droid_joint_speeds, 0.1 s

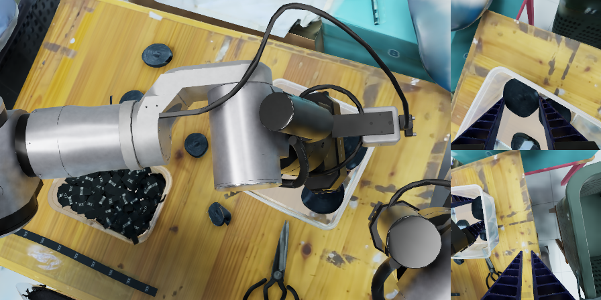R joints -40 -67 51 -132 -51 77 -8, 299 -199 129, 27 8 -96, -18 -98 -13, 15. L joints -54 15 -59 -76 37 65 90, 394 -81 39, 26 -32 -91, -91 -40 -12, 56. Camera 198 -147 854, 17 26 -95, 35 -92 -19

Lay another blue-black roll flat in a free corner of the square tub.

[0.00, 0.00, 0.00, 0.00, 0.00, 0.00, 0.00, 0.86, 0.01, -0.01, -0.06, 0.06, 0.00, -0.08, -0.02, 0.51]
